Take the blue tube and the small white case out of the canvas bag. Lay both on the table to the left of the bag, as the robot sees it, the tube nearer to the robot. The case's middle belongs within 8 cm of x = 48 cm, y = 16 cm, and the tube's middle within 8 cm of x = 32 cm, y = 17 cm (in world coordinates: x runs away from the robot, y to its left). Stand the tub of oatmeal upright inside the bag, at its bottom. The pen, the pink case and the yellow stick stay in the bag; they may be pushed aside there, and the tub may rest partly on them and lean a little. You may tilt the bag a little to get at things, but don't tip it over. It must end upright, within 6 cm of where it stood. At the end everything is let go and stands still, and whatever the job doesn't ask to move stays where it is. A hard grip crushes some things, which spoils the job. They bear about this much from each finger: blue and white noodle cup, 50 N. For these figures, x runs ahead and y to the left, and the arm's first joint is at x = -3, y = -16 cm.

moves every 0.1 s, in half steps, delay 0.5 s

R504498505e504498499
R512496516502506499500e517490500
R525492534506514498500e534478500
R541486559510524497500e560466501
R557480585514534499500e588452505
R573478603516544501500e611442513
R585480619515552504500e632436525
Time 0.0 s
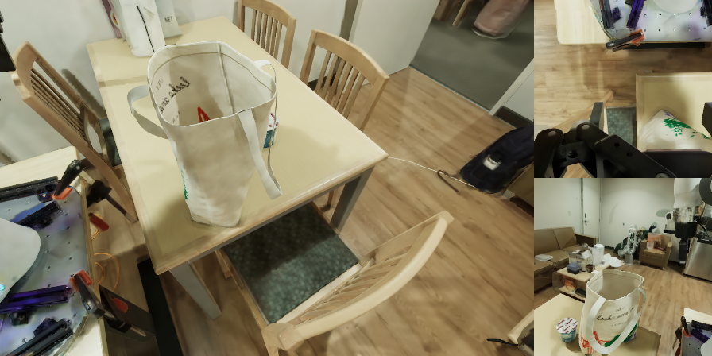C551 R431541308490597478452515586088e329473274

R595484629512558506500e647436538
R602490639510564507500e655442553
R606496645509566508500e657450566
R606504648506568508500e654460578
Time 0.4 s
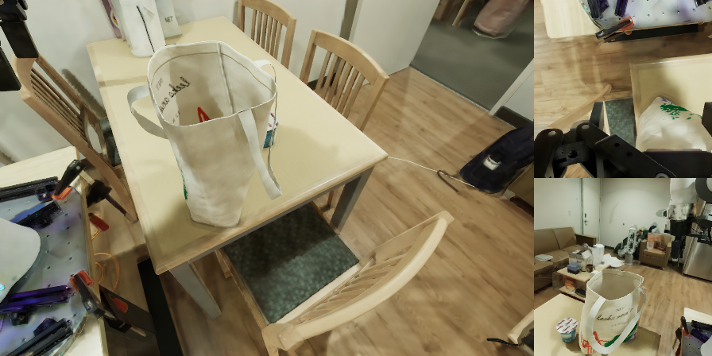C551 R436539315491598483462512592088e335470274

R604510645503568508500e645472587
R598516641500566507500e635482592
R590518633499562508500e620492593
R580520620498558507500e603500590
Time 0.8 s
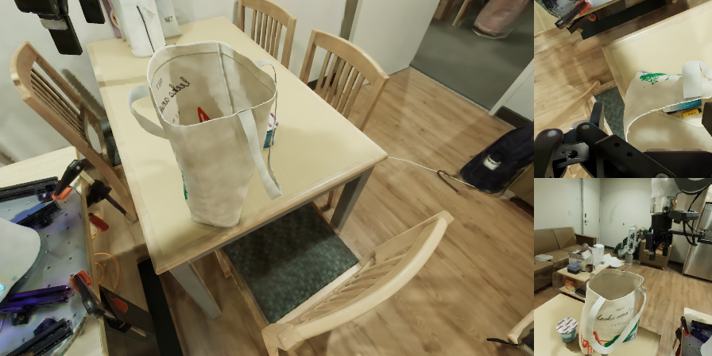C551 R447538333488599495489504599088e351463277

R570518605498550504500e585506582
R557514585498540504500e567508568
R539508560500528503500e547508547
R527500537500518503500e530506530
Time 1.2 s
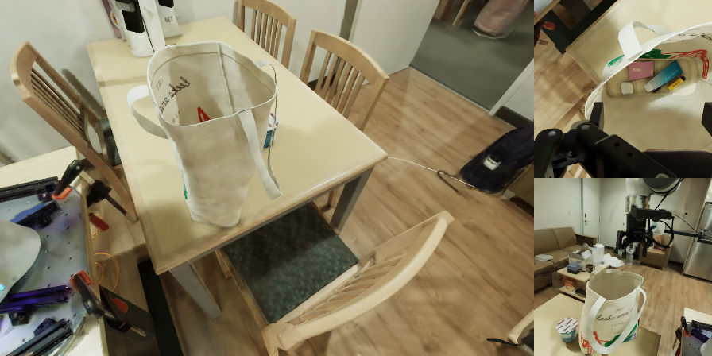C551 R461540353485599502521501598088e370458287

R517494520501512502500
R509492513501508502500
R505492511501506502500
R503492510
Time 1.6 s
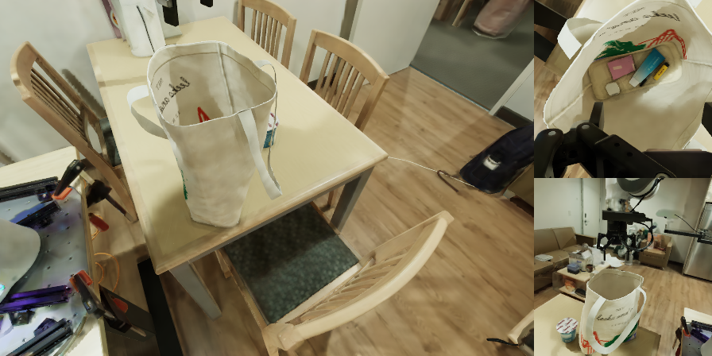C551 R469544367484599504543503590088e381458297

R503494510
R503494508
R501498504
hold
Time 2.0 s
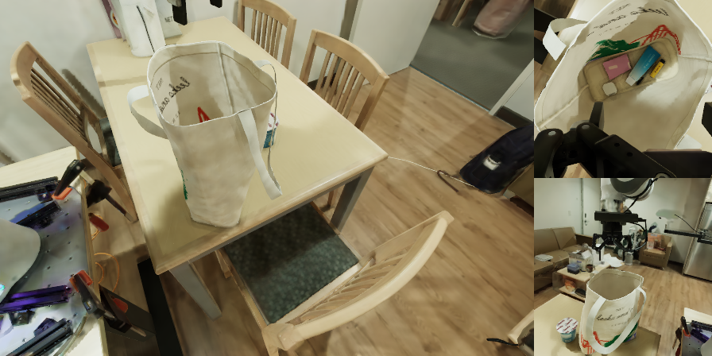C551 R472545370484599504547504588088e384459300

hold
hold
hold
hold
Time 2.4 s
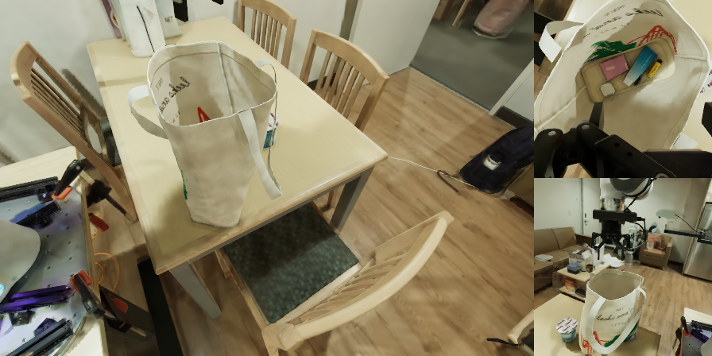C551 R472544371484599506548503587088e384459300

hold
hold
R496528498502512503492
R490558497503522508492
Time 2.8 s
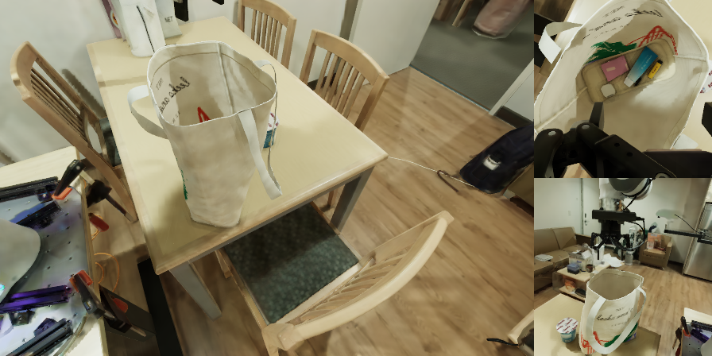C551 R472544371483598505549504587088e385459301

R490574497503526508494
R490592497505532506492
R490598497505536506492
R489590495505532506495
R490592493505534506493
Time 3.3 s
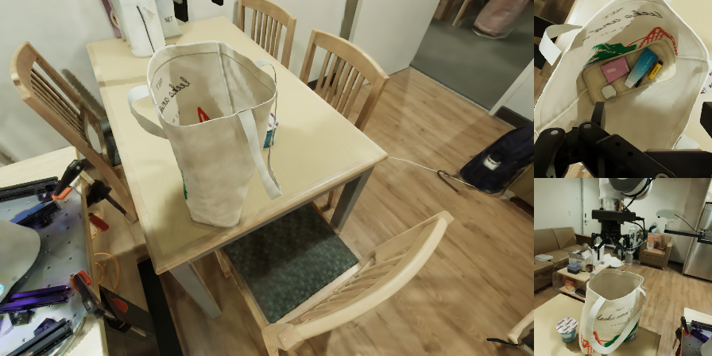C551 R471545371482598506551504586083e385459301

R490594493505536506493
R491586494506534505494
R490590493505534506492
R490592493505536506492
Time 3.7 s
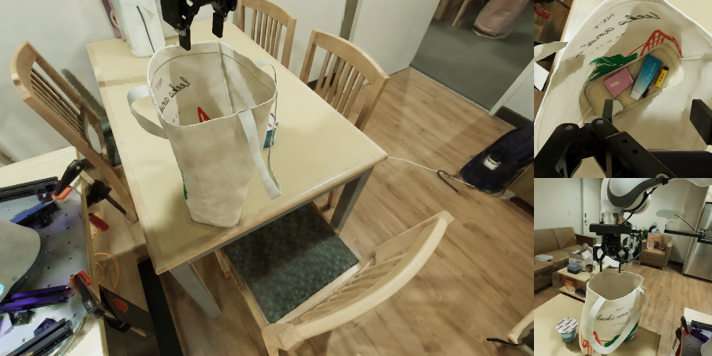C551 R470557371477597510563507577072e387459303

R491586492504534505494
R496590491504522502500
R497594492506512501500
R500584493504506499500
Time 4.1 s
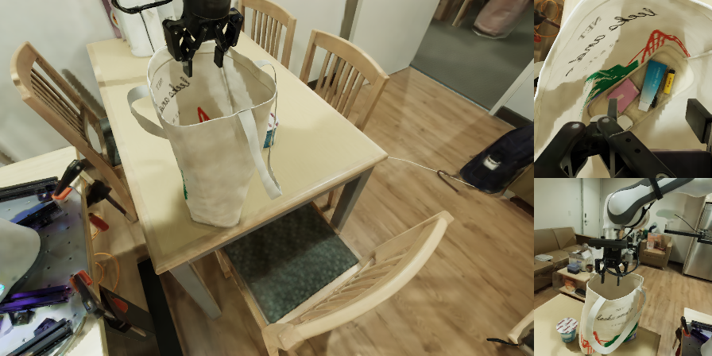C551 R468569372474595516575509566064e389460305

R504586495505494496500
R508590497506486495500
R509588498507482492500
R507588500507482492500
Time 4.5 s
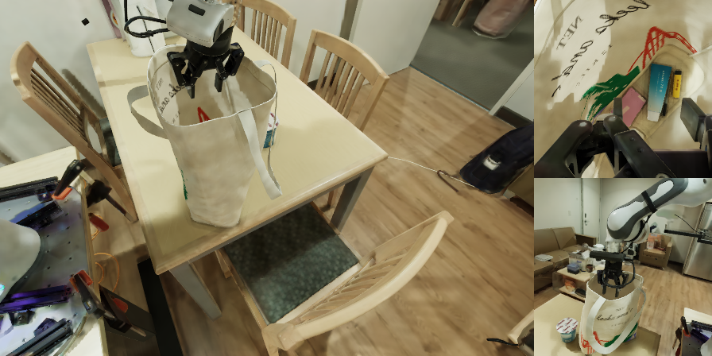C551 R466582372473594522583512554056e392461308

R507584500505482494500
R508580501505482494500
R513576501505482494500
R516574501507482492500
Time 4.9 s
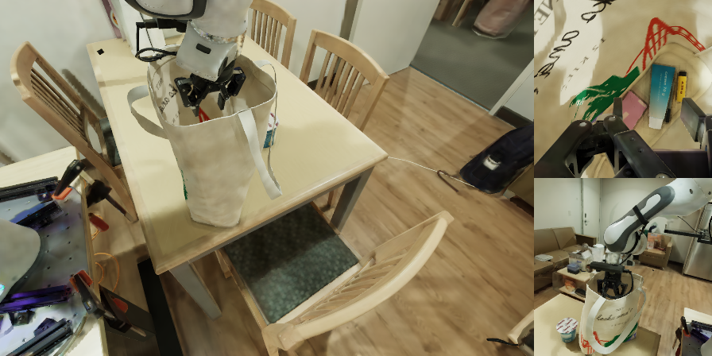C551 R466594372472593523583511555056e396464314

R518574501506488491500
R521576502505492489500
R524582502505494486500
R524588502504494485500
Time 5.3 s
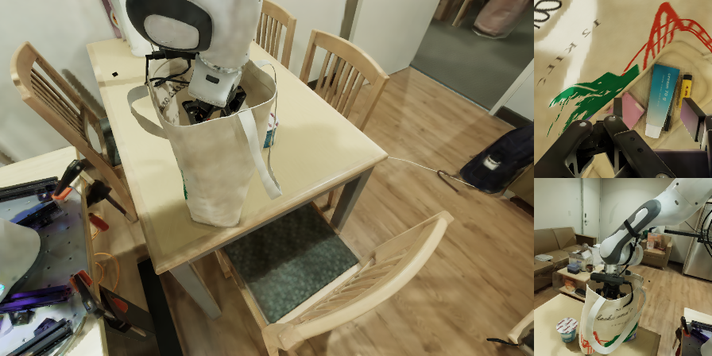C551 R466605373471593523579509561056e402468320

R524588499505496486500
R522580499505498486500
R520568497506500488500
R519550496506500491500
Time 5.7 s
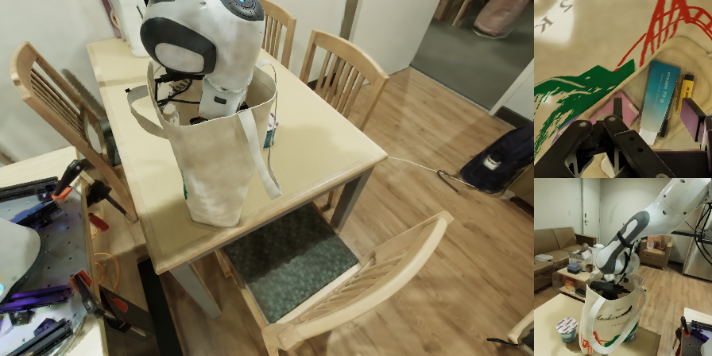C551 R468616373473593524576506564056e407472325

R516538495506500491500
R516530495506500491500
R515528497504498492500
R512526496504498492500
